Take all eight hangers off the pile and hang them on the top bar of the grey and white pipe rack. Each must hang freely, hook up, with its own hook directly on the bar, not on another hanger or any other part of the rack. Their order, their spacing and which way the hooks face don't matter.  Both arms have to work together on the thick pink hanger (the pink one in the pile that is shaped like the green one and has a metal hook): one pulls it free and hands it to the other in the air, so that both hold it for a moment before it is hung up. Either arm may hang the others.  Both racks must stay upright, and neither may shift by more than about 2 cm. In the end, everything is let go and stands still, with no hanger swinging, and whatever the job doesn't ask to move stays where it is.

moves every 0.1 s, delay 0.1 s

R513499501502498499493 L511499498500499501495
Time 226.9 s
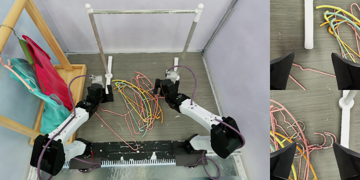C562 R547707363501557582600506495087 L455711353508565575599486502087

R526497501504496499493 L522497496500499501495
R538493500506494498483 L531496495501498501491
R542480502510493499487 L532493497502496501494
R536471504513490500491 L528487502503493501500
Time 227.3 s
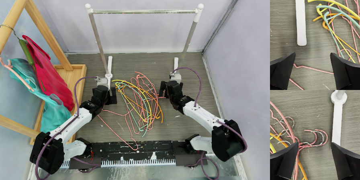C562 R557711361502560580600504495073 L462713349510567573599487498080

R533469502512489499487 L530483504505492501491
R531471497511488498488 L534483503505491501491
R531472494510488498492 L537485501505491502493
R519479495508489498500 L524487502504491501500
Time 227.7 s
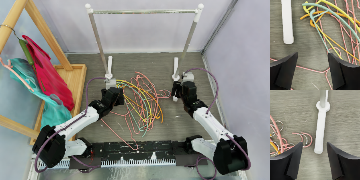C562 R572704361498552586600504499057 L476712347508567574599490499069

R518480491506490498489 L523488502504490501490
R517481487504490498489 L525488500504490501490
R524479481503490498492 L535488498505490502493
R519481485503492498500 L529489498504493501500
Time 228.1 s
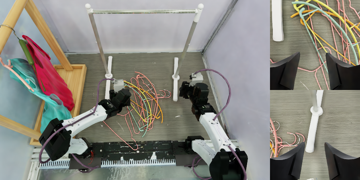C562 R580699358496548588600504503047 L484711346504567575600492502060

R514481485503491498491 L526491497504492502489
R511478485503490498491 L525492497505491502489
R517472482504491498493 L533492495505490503492
R513470488505493498500 L526493495505492502500
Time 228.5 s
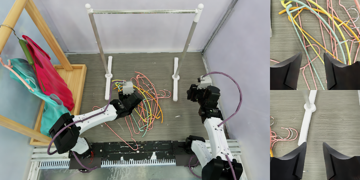C562 R589697353494549587600503505039 L495711344501566575600493504050

R507468492506492498495 L524494494505492503487
R502471493505491498495 L522495494505491503487
R506473491505492498500 L529495493505491504491
R506474494506494498500 L524496493505493503500
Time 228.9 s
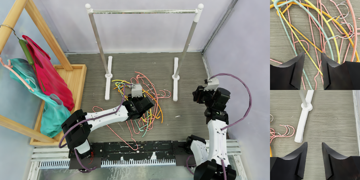C562 R594693349492548587600503507034 L506712340498565576600495507038

R502474495506494498500 L517497492505492503489
R500475496505493498500 L510497494505492504489
R501474496505494498500 L512496496505492503492
R503474497506495497500 L512497496505494503500
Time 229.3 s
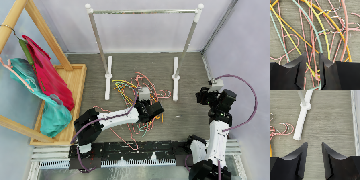C562 R596691346491547588600504508034 L514714337494565576599497510027

R501477498506495497500 L508497496505495503500
R498480500505495497500 L502494500505495503500
R497480502505496497500 L501493501505495503494
R497480503505496497500 L501493501506496503494
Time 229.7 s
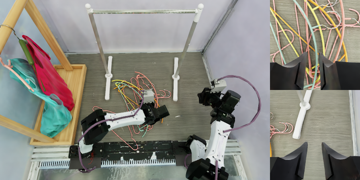C562 R598689345490547588600504509034 L518716334492565576599498512027

R497480503505496497500 L503494501506496503495
R498481503505497497500 L504495500505497503500
R498481504506497497500 L504495500505497503500
R498483503505497498500 L503494501505497502500
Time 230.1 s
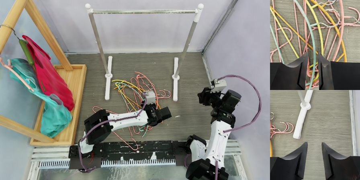C562 R598688345489546588599503510034 L520717333490564576599499514022

R499489502504498499500 L500492502505497502500
R500494502 L499491504505497502500
R501498501 L498491505506497502500
L498491505506498502500
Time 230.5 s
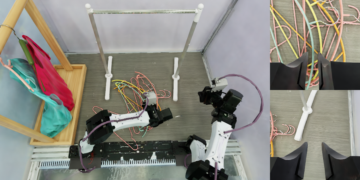C562 R597684345487543589599502513034 L521717332489564576599499515022

L497492505505498503500
L498492505505498503500
L498493504504498502500
L498495503503499501500
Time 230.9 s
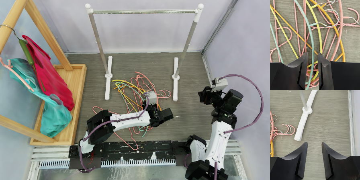C562 R597684345487543589599502513034 L521716333488562577599500516022

L498497501
L499499501
L499499500
hold
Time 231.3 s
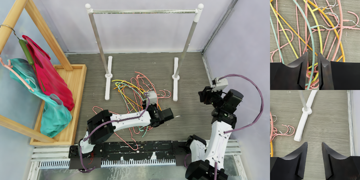C562 R597684346488543590599501513034 L520715333486560578599501516022

hold
L501509499
L501516499
R500502500 L501521499
L501525498
L501525498
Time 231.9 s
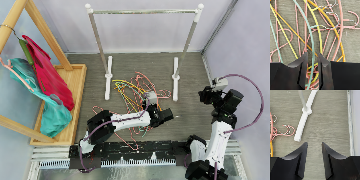C562 R597684346488542590599501513034 L520717333487560579599500517022

L502523499
R500502499 L502520499
R500502500 L502518499
L501518499
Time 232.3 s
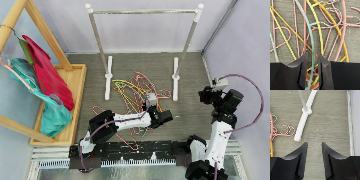C562 R597684346488542590599501513034 L521721333487560579599501516022

L500519499
L500518498
L499515498
L500512499
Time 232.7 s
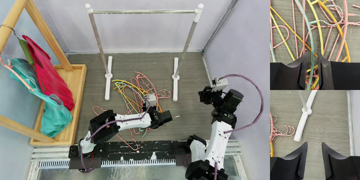C562 R597684346488542590599501513034 L521723333487560579599500516022

L499510499
L499510499
L499510498
L499509498
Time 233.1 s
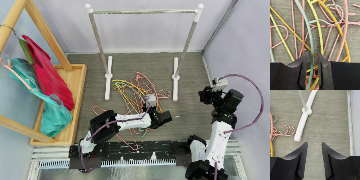C562 R597684346488542590599501513034 L521725333487560579599500516022

L500506499
L501503499
hold
L500500499500499499478
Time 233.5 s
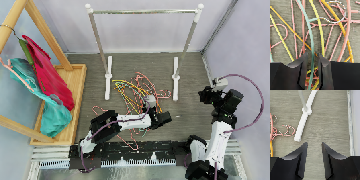C562 R597684346488542590599501513034 L521726333487560579599501516022

L500500499500499499478
L500500499500499500487
L499500500499500500495
L499500500499500501495
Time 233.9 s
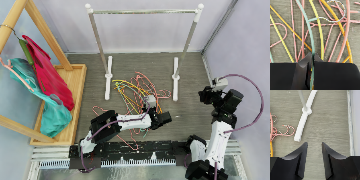C562 R597684346488543590599501513034 L521726333487560579599499517006

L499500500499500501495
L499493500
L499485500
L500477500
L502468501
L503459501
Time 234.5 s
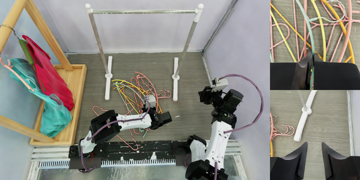C562 R597684346488543590599501513034 L520725333485561578599502517006

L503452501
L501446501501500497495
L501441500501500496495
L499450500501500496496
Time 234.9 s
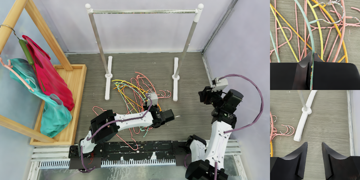C562 R597684346488543590599501513034 L521718333484561578598504517002

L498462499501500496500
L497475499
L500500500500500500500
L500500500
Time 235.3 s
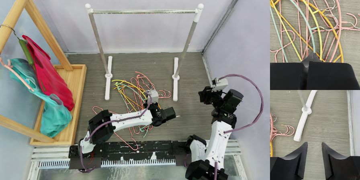C562 R597684346488543590599501513034 L521711333484561578598503517000

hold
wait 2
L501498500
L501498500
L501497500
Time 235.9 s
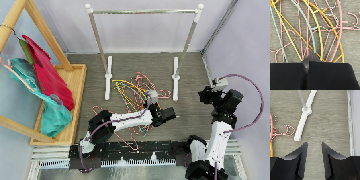C562 R597684346488543590599501513034 L520712333484561578598503517000

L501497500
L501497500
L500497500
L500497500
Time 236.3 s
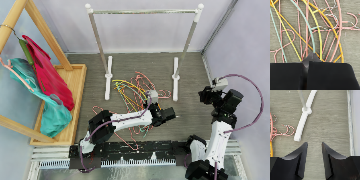C562 R597684346488543590599501513034 L521712333485561578598503517000

L500497500
L500497500
L500497500
L500505504497497498514
L501514507493495497513
L501523509491493496520
L502528509490493496509
L502528508492495497506
